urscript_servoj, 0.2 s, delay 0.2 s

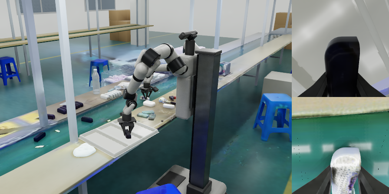R joints -36 31 -29 -69 -76 -74 -55, 477 -226 13, 0 1 -100, 5 100 1, 29. L joints -51 99 -90 -117 42 35 -14, 168 408 37, 0 2 -100, -60 -80 -1, 29. Camera -785 1532 807, 55 -76 -34, -81 -59 0
servoj([-0.6293, 0.5439, -0.5008, -1.2011, -1.3342, -1.2889, -0.9554]) # right
rq_move(172) # right
servoj([-0.8850, 1.7241, -1.5754, -2.0463, 0.7293, 0.6111, -0.2370]) # left
rq_move(174) # left

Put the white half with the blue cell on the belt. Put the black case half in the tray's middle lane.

servoj([-0.6619, 0.5592, -0.5636, -1.1877, -1.3177, -1.2523, -0.9289]) # right
rq_move(255) # right
servoj([-0.8619, 1.6963, -1.5728, -2.0249, 0.7451, 0.5946, -0.2149]) # left
rq_move(255) # left
